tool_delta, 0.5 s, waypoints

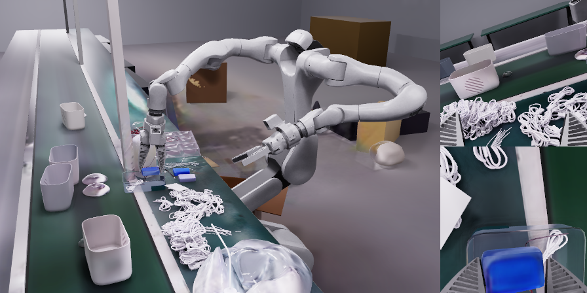R -284 735 1739, -14 99 3, -98 -13 -18, 74. L 70 619 1537, -87 36 -33, -23 30 93, 119. Camera 819, 0 34 94, 100 0 0

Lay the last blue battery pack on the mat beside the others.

R483460492499500500486
